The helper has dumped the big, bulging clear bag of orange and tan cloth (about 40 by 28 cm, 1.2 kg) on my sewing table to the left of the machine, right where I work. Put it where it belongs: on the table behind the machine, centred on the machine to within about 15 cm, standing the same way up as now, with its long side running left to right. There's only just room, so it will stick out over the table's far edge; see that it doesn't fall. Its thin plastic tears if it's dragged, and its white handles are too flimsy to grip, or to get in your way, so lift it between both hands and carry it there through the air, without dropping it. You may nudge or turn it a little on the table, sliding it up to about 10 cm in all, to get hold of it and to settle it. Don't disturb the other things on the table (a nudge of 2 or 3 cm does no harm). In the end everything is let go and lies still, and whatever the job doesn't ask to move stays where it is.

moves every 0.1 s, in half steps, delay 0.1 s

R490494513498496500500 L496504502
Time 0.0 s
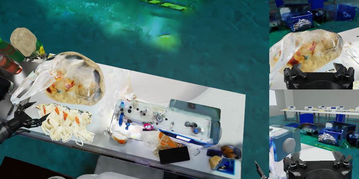C570 R639741262471526592595498530088e586726142 L398744318547558566581502441089e367709179

R479488527498494500500 L493506507
R458476552496486499500 L487512512502502500500e485464510
R444472566494482499500e542458517 L484516516e482456514
R422462584494476497500e556448527 L474528517498502500500
R410468588489472495500 L470528522500504498500
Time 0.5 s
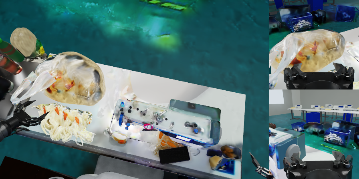C570 R631735273463529588592499539088e593721146 L396746321548557567580502440089e365704181

R400466589491470495500 L463530527
R398470587491470495500 L459532529e480490533
R394476584491470495500 L456534534502500500500e478492535
R392476584493470495500 L450538535
R391484580491470495500 L448540535500498498500
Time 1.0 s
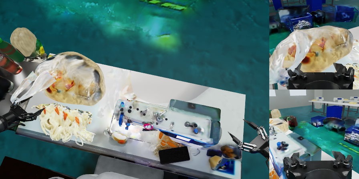C570 R606728296443537573579499562088e608710160 L387753328550555566579502438089e360703189

R391490580491470495500 L448538537502496498500
R389496578491472495500 L448538537
R389502576491472493500 L448536539502496500500
R388510574489474493500 L450534538
R392516574489476493500 L450536538502496500500
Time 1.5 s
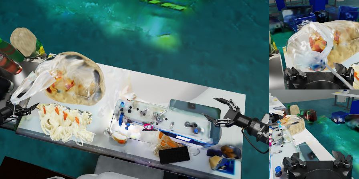C570 R577725316429545554561501579088e621694186 L375762337549554568580503440089e355704199

R394526574489478491500 L451536540502496502500
R394530574491480491500 L451538540
R394536572491482491500 L453536542502496502500
R396540571493484491500 L455536544
R396542570495486489500 L457538546502496504500
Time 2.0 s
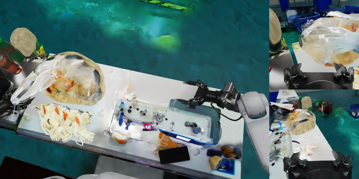C570 R550732335424554536545504589088e621678219 L364771347547553570581505442089e352704211

R396544570495486489500 L460536549502496504500
R393548566495488489500 L464538549502498504500
R395550564497490488500 L466536553503498506500
R394554558499490488500 L473536556503498506500
R392558556499492488500 L479534559503500506500
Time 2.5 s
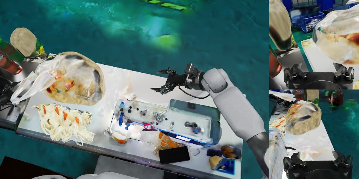C570 R522743352427563526535503593088e609673250 L356779360544552573582509444089e350701228

R391562548500492488500 L487532556501502506500
R390562542502492486500 L488530552501502506500
R389566532502492486500 L494526545501500506500
R386566524504490487500 L496530535497502508500
R399562513505490489500 L501524526497502506500
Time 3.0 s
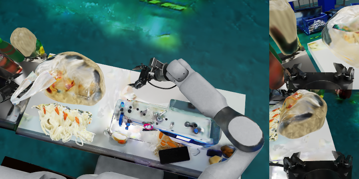C570 R494759362433571521528498596088e591676272 L354784375543550575582513444089e353691253

R410556505505492489500 L503520524
R436540500503494494500 L500514518
R453528494501496496500 L502508514
R482512500 L501502508
R492504497e500512502
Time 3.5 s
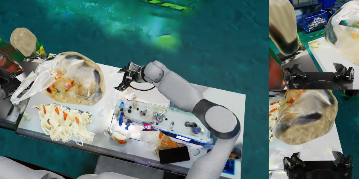C570 R477770363437575520522493597088e578680282 L355787380543552574581514443089e356688264

Re506512499
hold
hold
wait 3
R487508496500498500500 L506504515502502502500
R473516493502496498500 L512506529
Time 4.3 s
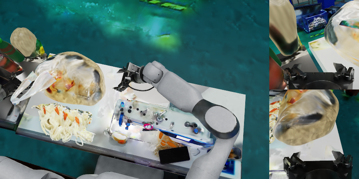C570 R476770362437575520522493597088e578682283 L355787381543552574581515443089e357689265

R451528482503494496500 L524512549502502502500
R438536475503492496500 L530514563502502504500
R434540460503490496500 L539514570
R438540455503490496500 L537508572
R446534456501490496500e479532511 L534504562502500500500
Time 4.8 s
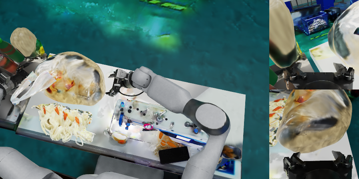C570 R463777357438576519516489598088e572685286 L363789395543551574580517442089e364691278

R449528462500490498500e481534510 L533502554
R457512481 L531502534
R466504498 L531498522502500500500
R471498510 L527498507
R467492508 L534498500
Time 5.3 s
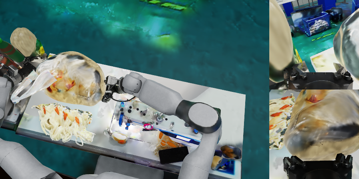C570 R455783352439578516512489599088e567690288 L368789404542550576580518443089e369694285

R470488504 L530498496
R474486501e492510503 L532498496
R476484499e496510502 L530498498
R476482499 L530498498
R476482499 L530498498
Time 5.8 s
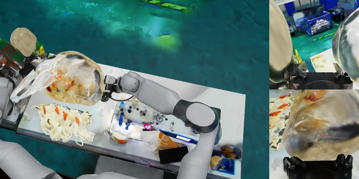C570 R454784352440579516512489599088e566692289 L369789404540550576581519445087e368693284

R476482499 L528498498
R476482499 L528500498
R476482499 L528500498
R476482499 L528500498
R478482499 L528500500
R478482499 L528500500
R478482499 L528498500
R478482501 L528496500
R478482501 L528496500
R482472500 L528486500
R486462498502496504500 L530476498
R492442501502494504500 L532458494500500496500
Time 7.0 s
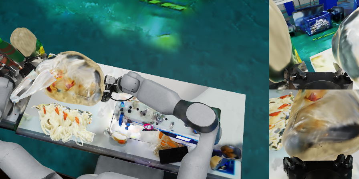C570 R454784352441579515512490599088e566691288 L369789404541551576581519444087e367692282

R497426506505492505500 L532444494
R509414511505492505500 L541428491503496496500
R520412514505490505500 L547424486503494496500
R522420515505490505500 L553430487503494496500
R520430518505492505500 L554434495505496495500
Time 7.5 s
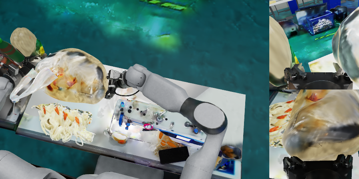C570 R461771352440579511506491599088e570684286 L373778400536552577584519449087e361684271

R512444515504494503500e515490492 L550448500503500496500
R506454513504496503500e511496495 L544460500503502496500
R493466509503498506500 L535474504503502496500
R485476506503498506500 L528484500501504496500
R480476504505496505500 L522488501
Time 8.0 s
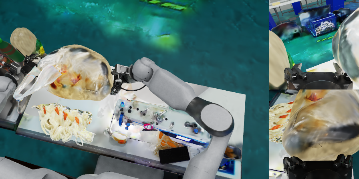C570 R467765354439579509503491600088e574681284 L377771399533551579586519452087e357683263

R480478502505496505500 L523488503
R480478502505498505500 L523488503
R480478501 L523488503
R480478502 L523488503
R480478502 L523488503
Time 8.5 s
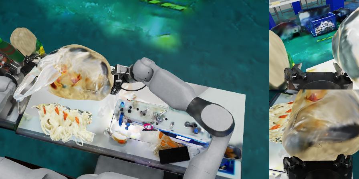C570 R467765354439579510503490599088e574681284 L377771399534552579586518452087e357683263

R480478502 L523488503
R480478502 L523488503
R480478502 L523488503
R480478502 L523488503
R480478502 L523488503
R489470505502496504500 L531480502
R499464508502496504500 L539472503504502498500
R514450516505496505500 L555458507
R527446521505494505500 L570452509503502496500
R544442529504496503500 L589444519
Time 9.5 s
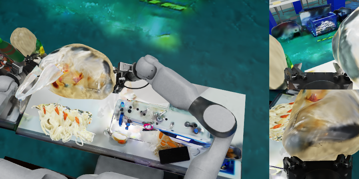C570 R471761355439579508501490600088e576680283 L381768399532552579586519453087e356683262

R555442533 L604442525503502496500
R563450536 L615448532504504498500
R566458540e519500490 L621454535504508498500
R567466536e517504490 L623468535502508498500
R565468534503500506500 L621476533502508498500
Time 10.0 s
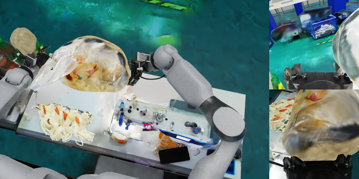C570 R490754363439579508501490600088e581677280 L400760406531551580587519455087e360678267

R566474528 L625480529501510496500
R568480526 L624484525501510496500
R571484517502500504500 L627484518504508498500
R572486513 L627484514504508498500
R573488507504500503500 L629486504501508496500
